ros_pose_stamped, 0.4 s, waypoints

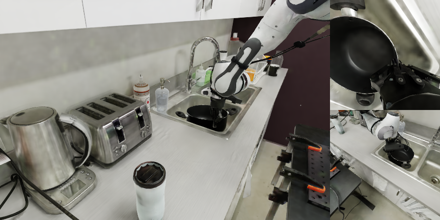R 534 -282 -27, -3 4 -100, -68 73 5, 6. Camera 284 617 526, 48 -75 -46, -84 -54 2
pose: {position: {x: 0.5340, y: -0.2821, z: -0.0273}, orientation: {x: 0.363, y: -0.931, z: -0.022, w: 0.006}}
gripper: {position: 0.0055}

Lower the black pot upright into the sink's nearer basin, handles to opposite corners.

pose: {position: {x: 0.5436, y: -0.2869, z: -0.0763}, orientation: {x: 0.372, y: -0.928, z: -0.002, w: 0.002}}
gripper: {position: 0.0000}
